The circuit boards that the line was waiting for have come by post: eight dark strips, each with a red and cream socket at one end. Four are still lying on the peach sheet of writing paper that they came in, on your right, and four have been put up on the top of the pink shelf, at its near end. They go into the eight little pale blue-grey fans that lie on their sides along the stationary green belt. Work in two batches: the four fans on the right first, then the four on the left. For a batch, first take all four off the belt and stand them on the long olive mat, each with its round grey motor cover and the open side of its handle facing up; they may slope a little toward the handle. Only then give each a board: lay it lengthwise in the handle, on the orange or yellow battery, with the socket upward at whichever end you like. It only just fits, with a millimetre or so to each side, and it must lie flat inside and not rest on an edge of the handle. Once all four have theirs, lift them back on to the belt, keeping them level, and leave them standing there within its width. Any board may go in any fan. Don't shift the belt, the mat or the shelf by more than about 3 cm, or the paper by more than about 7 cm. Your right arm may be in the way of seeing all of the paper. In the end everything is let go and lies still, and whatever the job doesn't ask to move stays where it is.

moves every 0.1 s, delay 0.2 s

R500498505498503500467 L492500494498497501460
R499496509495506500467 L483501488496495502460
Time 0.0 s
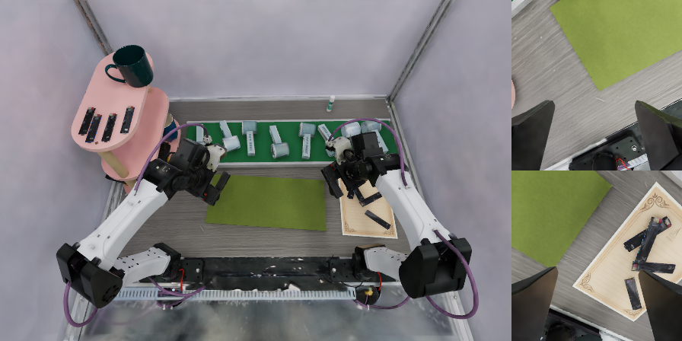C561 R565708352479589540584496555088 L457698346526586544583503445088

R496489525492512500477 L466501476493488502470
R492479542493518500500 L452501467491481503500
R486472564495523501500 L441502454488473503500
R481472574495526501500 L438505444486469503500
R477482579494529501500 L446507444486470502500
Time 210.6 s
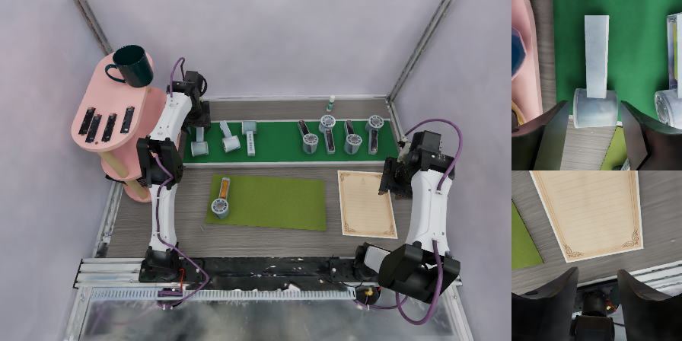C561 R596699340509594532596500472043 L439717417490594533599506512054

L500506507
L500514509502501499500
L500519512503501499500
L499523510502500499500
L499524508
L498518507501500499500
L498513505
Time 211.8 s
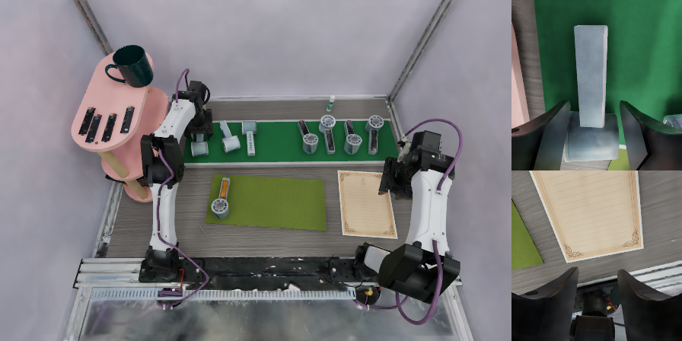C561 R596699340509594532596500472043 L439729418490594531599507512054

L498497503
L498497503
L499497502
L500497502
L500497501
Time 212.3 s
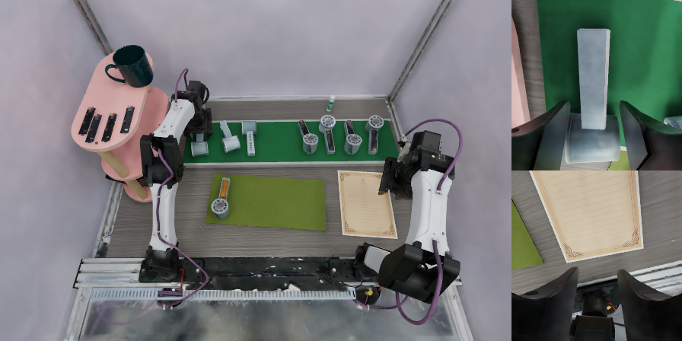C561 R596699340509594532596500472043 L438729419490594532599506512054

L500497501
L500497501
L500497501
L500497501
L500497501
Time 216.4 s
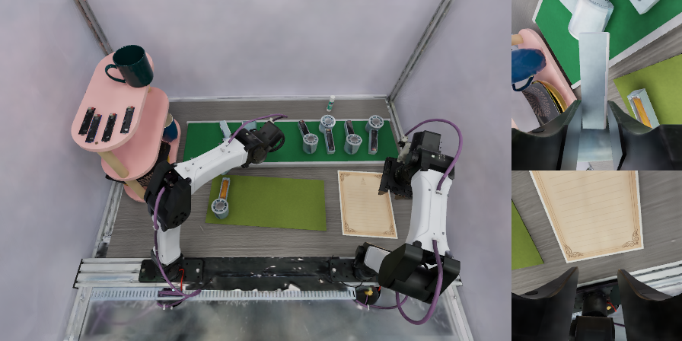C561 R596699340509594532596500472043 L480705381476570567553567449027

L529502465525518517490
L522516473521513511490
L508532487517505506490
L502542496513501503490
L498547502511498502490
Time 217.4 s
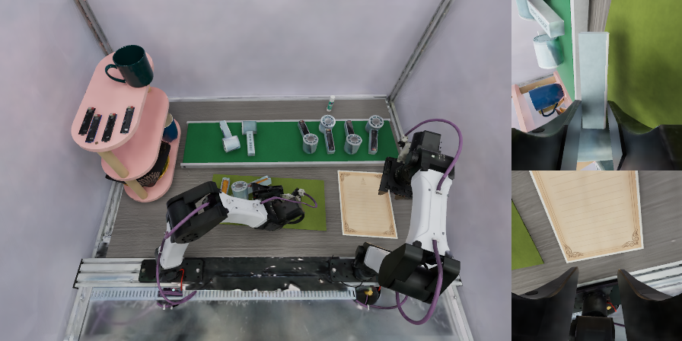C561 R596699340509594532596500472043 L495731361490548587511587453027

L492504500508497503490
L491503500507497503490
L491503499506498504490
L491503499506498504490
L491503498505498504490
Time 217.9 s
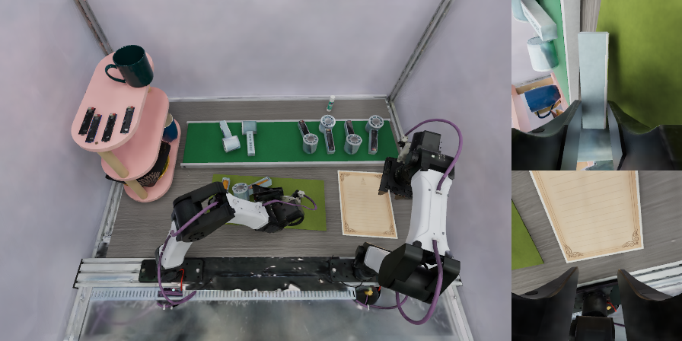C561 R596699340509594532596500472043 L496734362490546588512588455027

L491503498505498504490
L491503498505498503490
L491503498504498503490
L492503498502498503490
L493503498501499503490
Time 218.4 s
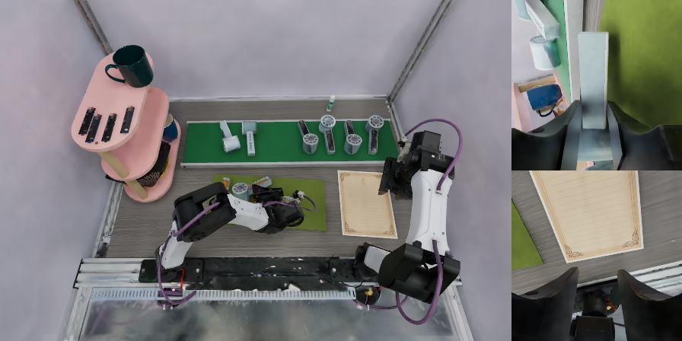C561 R596699340509594532596500472043 L495734362489543590512590458027

L496502499
L497502499
hold
hold
hold
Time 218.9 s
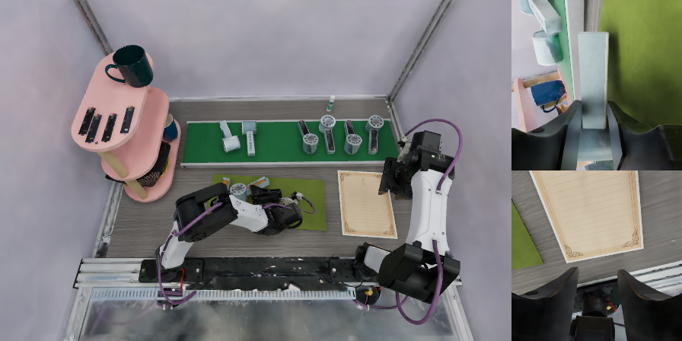C561 R596699340509594532596500472043 L494734362487541591509591460027

L500501499499500500516
L500501499499500500517
L500501499499500500515
L501500498
L503499497499500500500
L504499496
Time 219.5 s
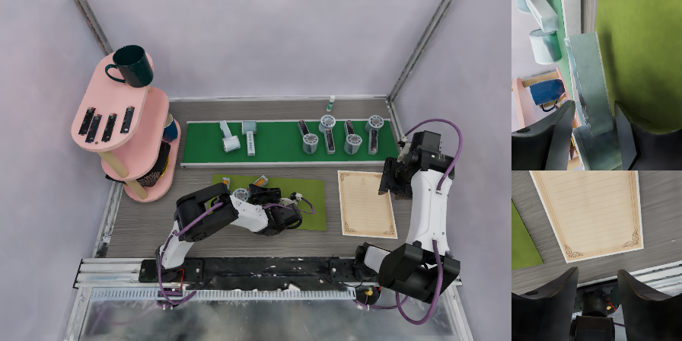C561 R596699340509594532596500472043 L493735361486541590509591460043

L506498493
L509497492
L513494489500500499500
L516491487501499499500
L517482486501499500500
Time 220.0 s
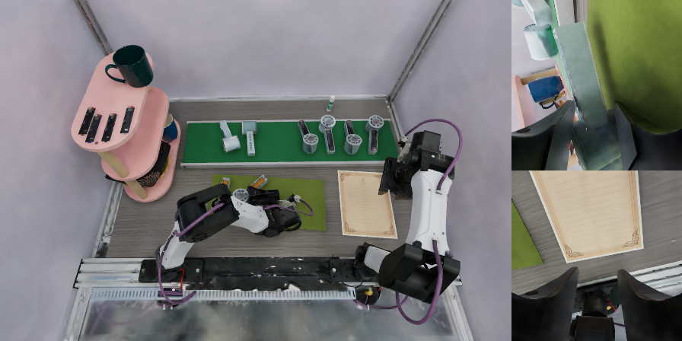C561 R596699340509594532596500472043 L492736359485542589507591458043

L516475485
L515465488500499499500
L515459491499497496500
L516458505495492488500
L518460515492488481500
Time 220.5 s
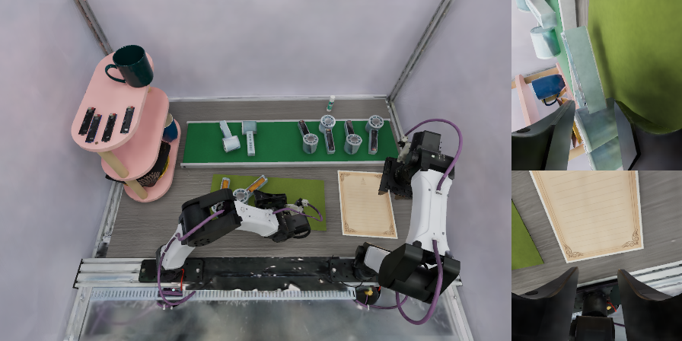C561 R596699340509594532596500472043 L497733354484544588507590457043

L517470533489481471500
L513480547486475465500
L507488559485470461500
L505497563485469460500
L500501562485469460500
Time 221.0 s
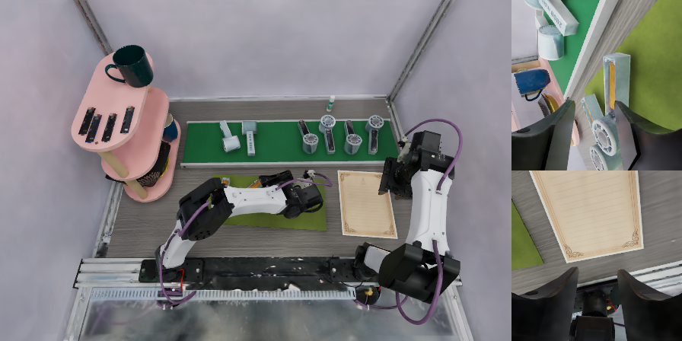C561 R596699340509594532596500472043 L504720366480555581540580456043

L497499561486470459500
L492490563490470457500
L488483565494470456500
L484483560497473459500
L483485555500477463500
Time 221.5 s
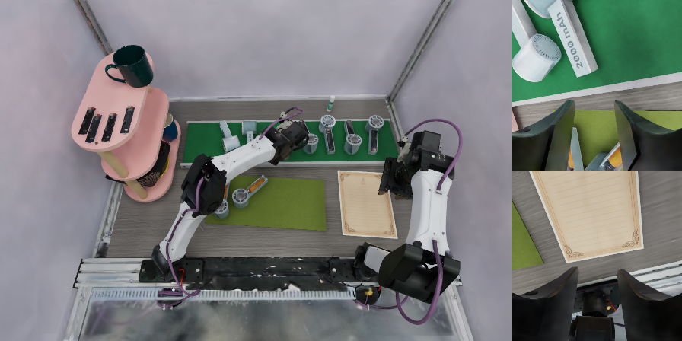C561 R596699340509594532596500472043 L499717395479573564587545478043

L488494540501484472500
L495498530502489479500
L504503517501496486500
L511503510502500490500
L514498507503502492500
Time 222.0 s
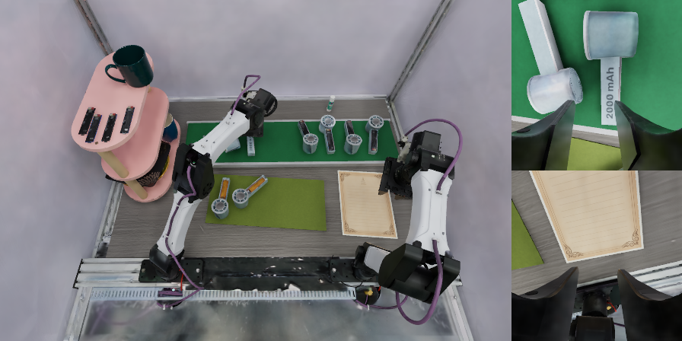C561 R596699340509594532596500472043 L486716413483580558599516507043

L514496506503502493500
L513493506503503494500
L513492506503503494500
L513491506503503494500
L513492506503503494500
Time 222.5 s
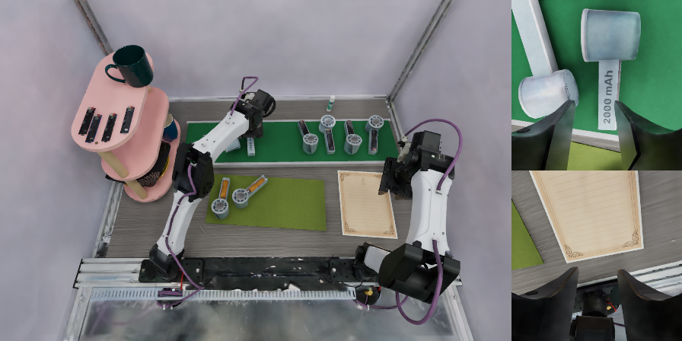C561 R596699340509594532596500472043 L486719414485581557599512509043

L512492506503503495500
L509492505503502496500
L505492504503501498500
L502493503
L501493502
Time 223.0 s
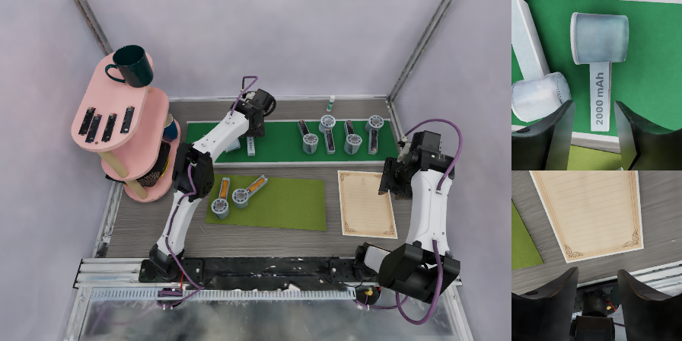C561 R596699340509594532596500472043 L488718415489581558599508508043

L500494501
L499494501
L499496500
L498497500
L498497500
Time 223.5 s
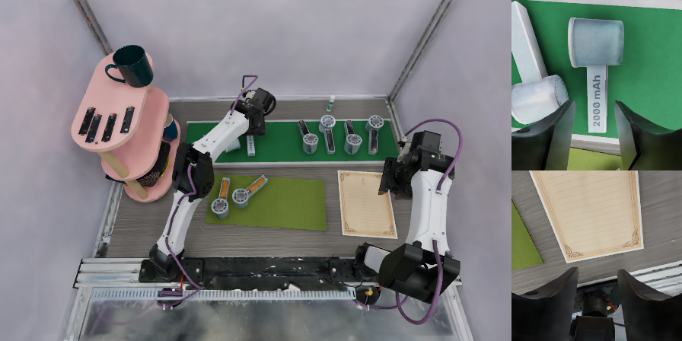C561 R596699340509594532596500472043 L489717416490580559599507508043

L498497499
L498497499
L498498500
L498497499
L498498499
L499498499
L498498499
L499498500
L499498499
L500501502501500500500
L502504505501500499500
L502513508
L503522511
L502530510
L501539508
L499542505497501502500
L498537504496501502500
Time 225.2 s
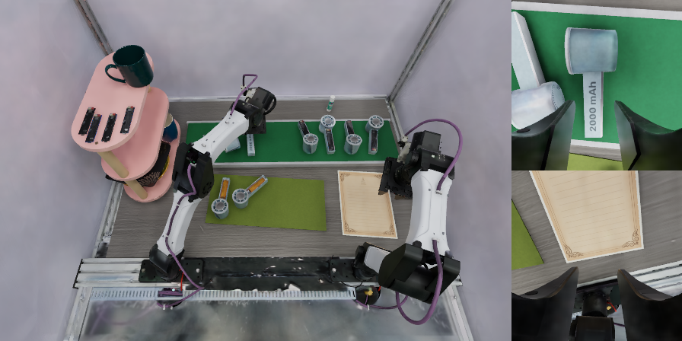C561 R596699340509594532596500472043 L490717418492578562600505507043

L498530505497500501500
L498530503496500501500
L497531502496500501500
L497531502495500502500
L496531501495500502500
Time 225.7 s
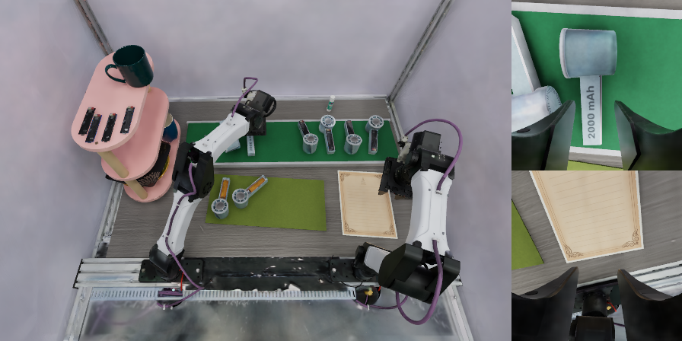C561 R596699340509594532596500472043 L491720418492578563600505506043

L496530501495499502500
L497527501496499501500
L498518500497500500500
L500507500
L503499500
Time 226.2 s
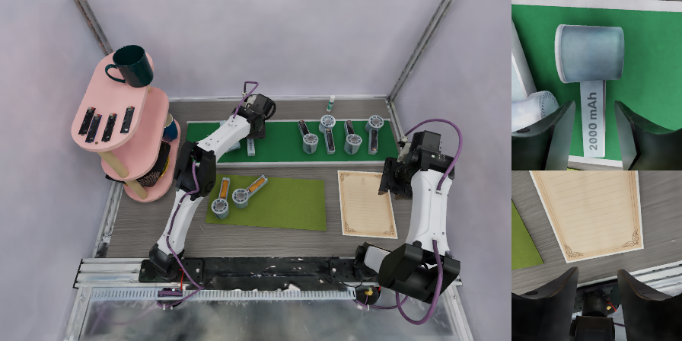C561 R596699340509594532596500472043 L489727419490580560599508507043

L503497500
L503498499
L502498499
L501498499
L501497499
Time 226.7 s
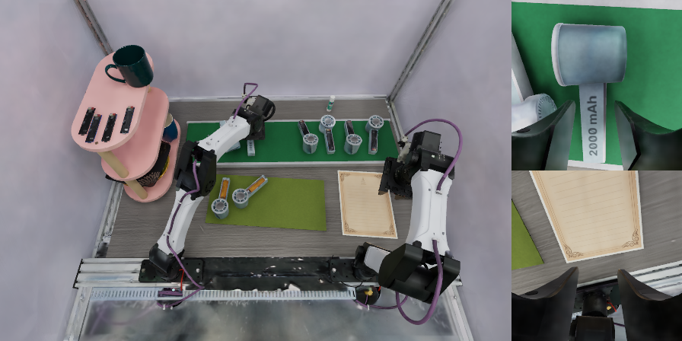C561 R596699340509594532596500472043 L489728419491580559600507506043

L500498499
L500498499
L500498499
L500497500
L500497500
L501497500
L500497500
L500497500
L501497500
L501497500
L500497500500500500469
L500497500500500500469
L501497500500500500478
L501497500500500500485
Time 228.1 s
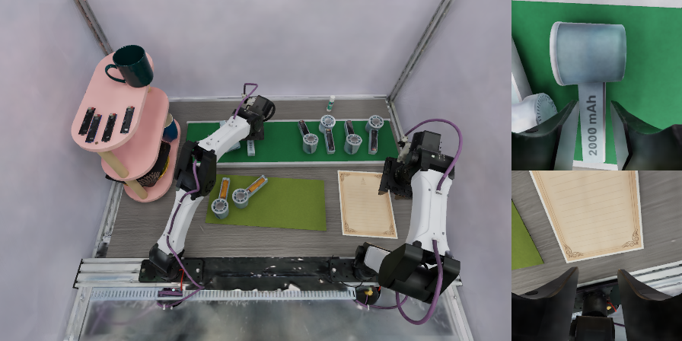C561 R596699340509594532596500472043 L489728419491580559600507506031

L501497500500500500485
L501497500500500500485
L499492498
L498487496499499501490
L499473493500500501490
L500458489502500501490
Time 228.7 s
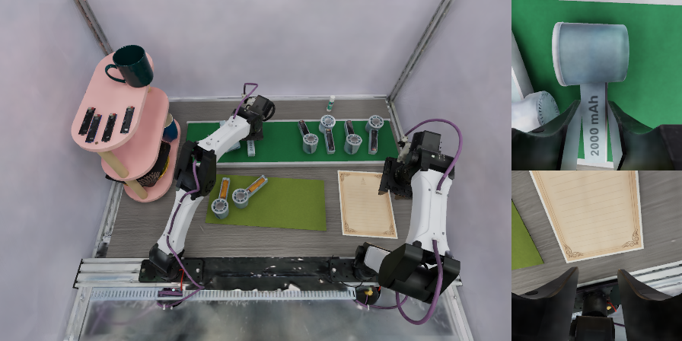C561 R596699340509594532596500472043 L489728418490581558600508506027

L508448486507506501490
L517438483511512502490
L533440481516523506490
L543451481519531511490
L550470479522538517490
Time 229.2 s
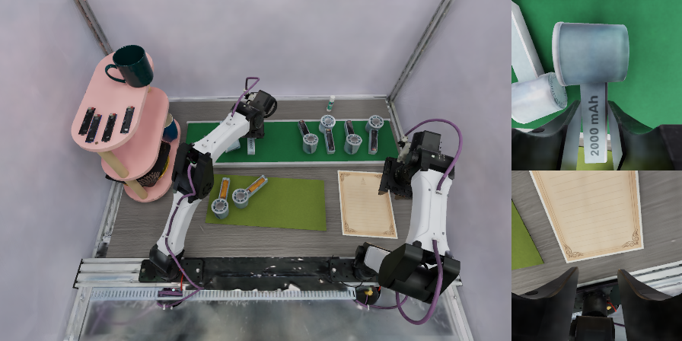C561 R596699340509594532596500472043 L490719414492581558600509502027

L554482479524541520490
L553483477527542522490
L554474478531542521490
L552463475535541519490
L550455472538540517490
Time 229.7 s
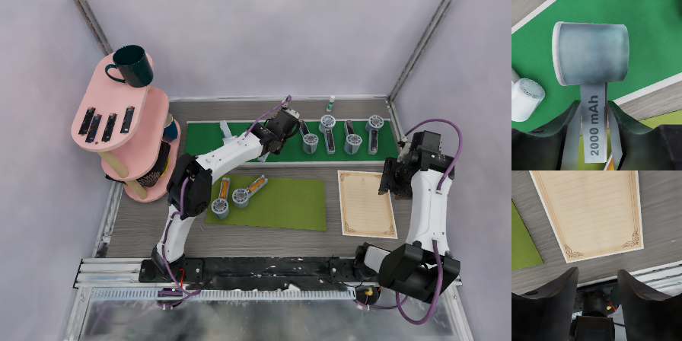C561 R596699340509594532596500472043 L511711396513570570583531453027

L546452465541539516490
L543451460542537516490
L536461458540532513490
L532469458538528510490
L522489467531520505490
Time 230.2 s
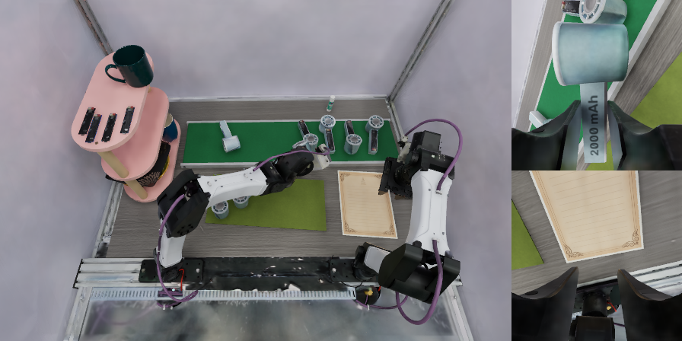C561 R596699340509594532596500472043 L528706376541552575536567435027

L516505475526514502490
L509523489518507498490
L505538499513502495490
L502549505508499495490
L499555504505498496490
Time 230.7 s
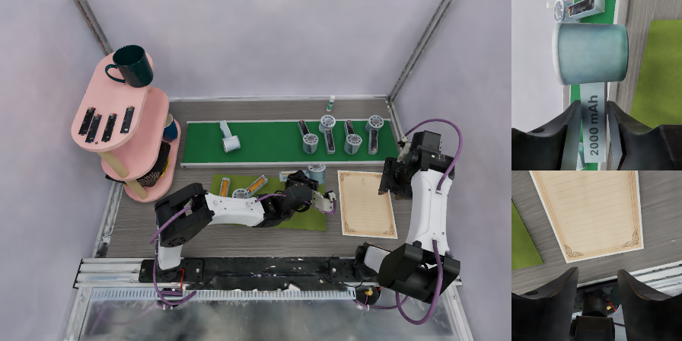C561 R596699340509594532596500472043 L535711361557538573509585449027

L498542504504498496490
L499528504505498494490
L500514504505498493490
L499509504505497493490
L498505503504497495490
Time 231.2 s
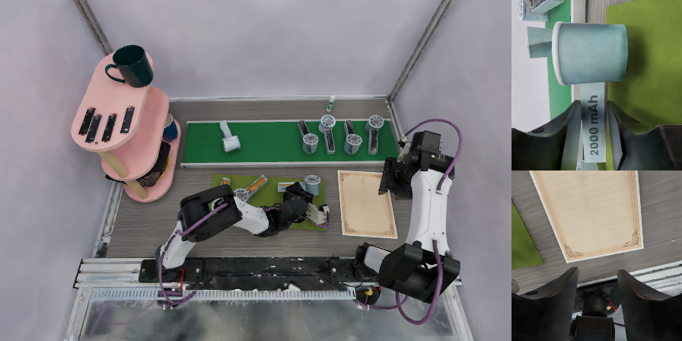C561 R596699340509594532596500472043 L535732361557539573505586450027

L497504503503497496490
L496503503503497497490
L496503503503498497490
L497503502503498497490
L496504502503498497490
L496504502502498498490
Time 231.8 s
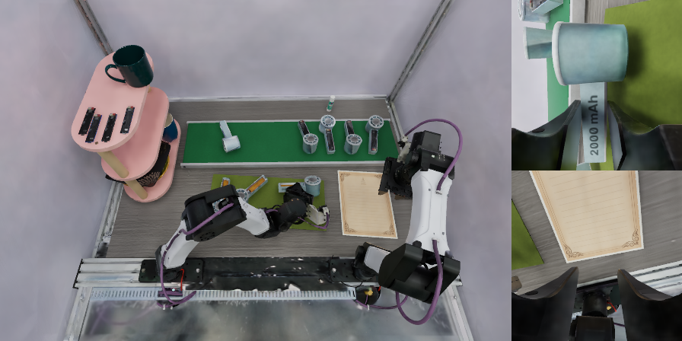C561 R596699340509594532596500472043 L536733361557536573507587451027

L497502502501498498490
L498501501
L498501501
hold
hold
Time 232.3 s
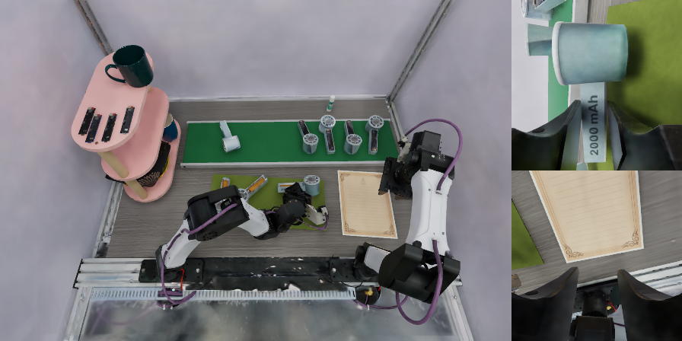C561 R596699340509594532596500472043 L535734362557534575510588453027

hold
hold
L500501500500500500516
L500501500500500500516
L500501499500500500515
L500501498
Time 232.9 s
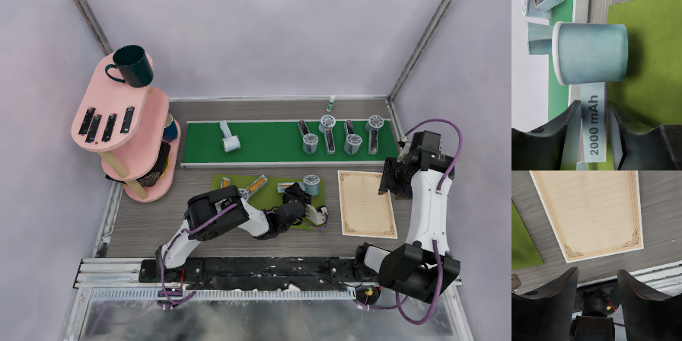C561 R596699340509594532596500472043 L535733362557533576511588454034

L499501496
L499501494
L499500489500500500500
L498498486
L498492480499499500500
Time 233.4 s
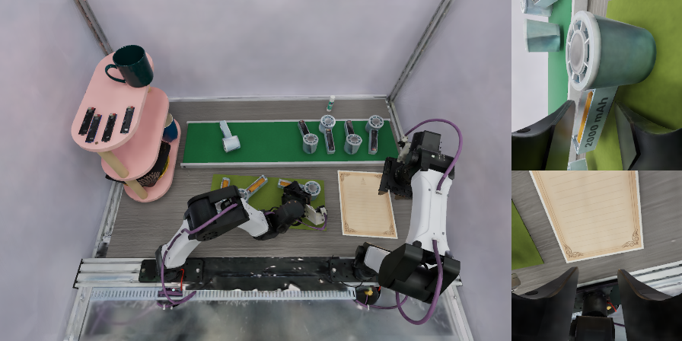C561 R596699340509594532596500472043 L534734362556534576510588454042

L498487475499499501500
L498471473499499501500
L496459470498499502500
L496451476495497500500
L495452482492495499500
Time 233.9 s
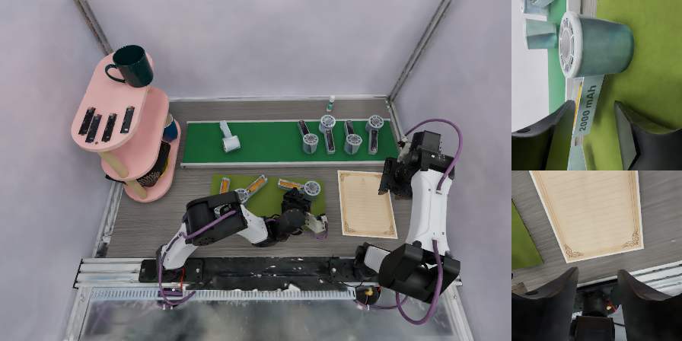C561 R596699340509594532596500472043 L533732354555535576508589454042

L495465504486488497512
L497476521482483495512
L489489547477474492509
L478500567474467489500
L466510575472463488500
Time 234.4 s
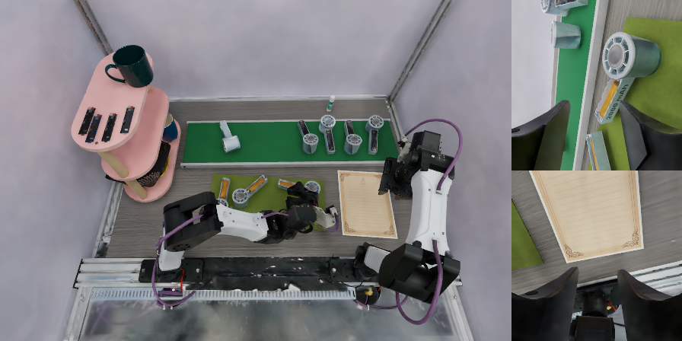C561 R596699340509594532596500472043 L535715353550538578519583447054

L460520573470462487500
L452522563470462486500
L448517557471462483500
L441513551473460482500
L436510546475459481500
